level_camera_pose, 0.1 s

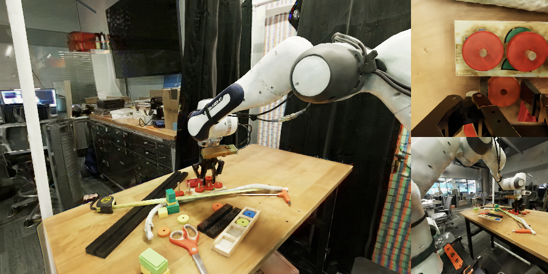R 2 406 810, -1 100 0, -93 -1 -38, 35. Camera 423, -1 25 97, 100 3 0
R500602453499600500407499462035

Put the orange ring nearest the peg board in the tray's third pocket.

R500599452499600500407499462000
